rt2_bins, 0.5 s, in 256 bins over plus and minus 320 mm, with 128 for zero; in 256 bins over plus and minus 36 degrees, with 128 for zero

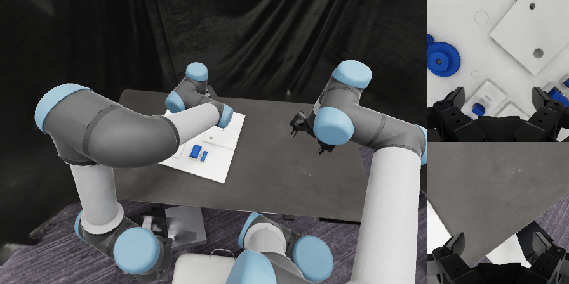R 330 -253 307, -2 1 -100, -66 -75 1, 85. L 555 127 91, -1 4 -100, -90 -43 -1, 85. Camera -87 49 963, 52 0 -85, 4 -100 3

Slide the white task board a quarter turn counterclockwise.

0 128 128 128 128 128 128 0 151 135 129 130 136 39 0
